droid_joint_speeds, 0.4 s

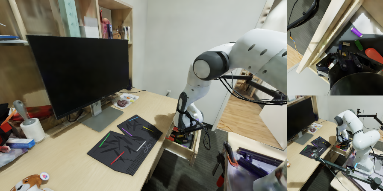R joints -23 69 -16 -110 15 174 3, 349 -387 -162, -16 -17 -97, 69 68 -24, 30. Camera 277 390 526, 49 -75 -45, -82 -57 6

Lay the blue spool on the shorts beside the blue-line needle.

[0.00, 0.00, 0.00, 0.00, 0.00, 0.02, -0.01, 0.65]
